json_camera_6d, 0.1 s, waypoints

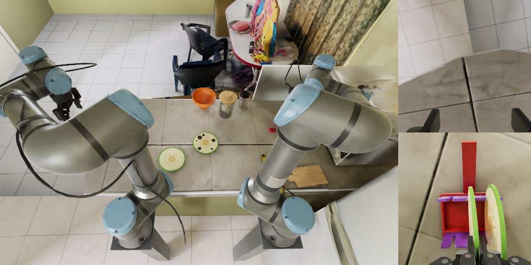R 501 -105 1112, -2 57 82, -36 -77 53, 6. L -549 -79 966, -1 57 82, 16 -81 56, 79. Camera 997, 1 -57 -82
{"right": {"position": [0.501, -0.105, 1.112], "rotation": [-0.932, 0.288, -0.220, -0.362, -0.770, 0.525], "gripper": 0.006}, "left": {"position": [-0.549, -0.079, 0.966], "rotation": [-0.987, -0.140, 0.079, 0.160, -0.811, 0.563], "gripper": 0.079}}

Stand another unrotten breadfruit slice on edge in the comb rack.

{"right": {"position": [0.500, -0.101, 1.116], "rotation": [-0.929, 0.297, -0.223, -0.371, -0.764, 0.528], "gripper": 0.005}, "left": {"position": [-0.549, -0.079, 0.966], "rotation": [-0.987, -0.139, 0.076, 0.157, -0.811, 0.564], "gripper": 0.080}}
